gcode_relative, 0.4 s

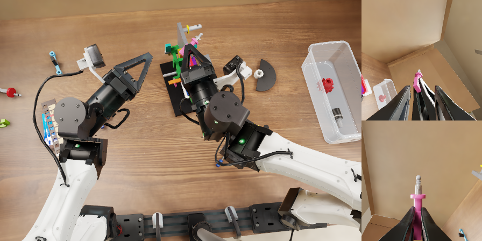R 331 1 355, 98 20 7, 11 -21 -97, 8. L 309 96 363, 65 -73 21, -41 -11 90, 28. Camera -41 47 891, 37 -2 -93, -8 -100 -1

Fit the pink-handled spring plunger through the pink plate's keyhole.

T1 G91 G1 X0.4 Y0.4 Z-0.7 A-0.2 B0.0 C0.0 S0.0
T2 G91 G1 X-10.7 Y-18.2 Z-9.2 A-10.8 B9.4 C-4.3 S29.2
